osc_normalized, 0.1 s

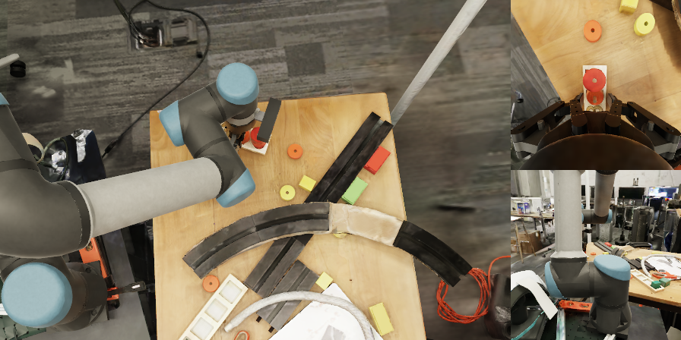R 451 284 43, 0 0 -100, -52 -86 0, 50. Camera 394 -101 1181, 6 25 -97, 98 -22 0

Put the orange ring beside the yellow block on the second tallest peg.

[0.000, -0.002, 0.076, 0.000, 0.000, 0.000, -0.18]
